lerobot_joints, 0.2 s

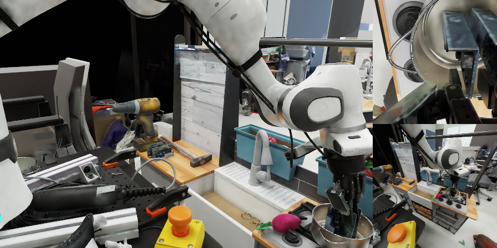R joints -12 62 -16 -80 4 150 65, 667 -340 120, 6 -23 -97, 100 5 5, 24. Camera 70 -558 512, 53 79 -31, 83 -56 0
{"j1.pos": -12.0, "j2.pos": 62.2, "j3.pos": -16.2, "j4.pos": -80.4, "j5.pos": 4.3, "j6.pos": 149.8, "j7.pos": 64.9, "grip.pos": 27}

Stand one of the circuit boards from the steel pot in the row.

{"j1.pos": -12.2, "j2.pos": 61.8, "j3.pos": -16.1, "j4.pos": -80.7, "j5.pos": 4.5, "j6.pos": 149.4, "j7.pos": 64.5, "grip.pos": 0}
